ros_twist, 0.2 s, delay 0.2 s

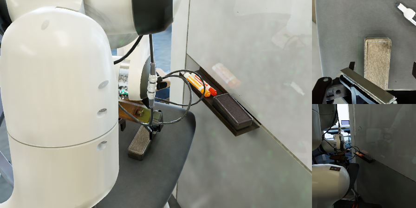R 474 131 45, 0 2 -100, 1 100 2, 88. Camera -151 -167 765, 70 27 -66, 36 -93 0

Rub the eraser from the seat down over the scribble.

twist: {linear: {x: 0.000, y: 0.001, z: -0.055}, angular: {x: -0.01, y: -0.01, z: -0.01}}
gripper: {position: 0.076}
